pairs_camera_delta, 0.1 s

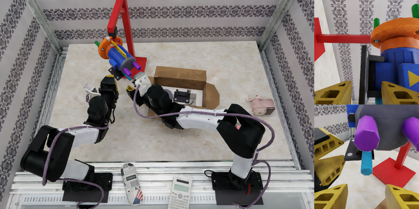R -92 -83 904, -62 -57 55, 77 -59 25, 39. L -187 -106 928, 12 -87 47, -4 -48 -88, 29. Camera 956, -2 -49 -87

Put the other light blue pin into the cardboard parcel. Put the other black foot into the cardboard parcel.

R: position x=-11 y=-16 z=-6 rotation rx=+0.8 ry=-1.1 rz=+1.2 grip=-3 | L: position x=+2 y=-12 z=+8 rotation rx=+0.5 ry=+0.4 rz=+0.5 grip=+1
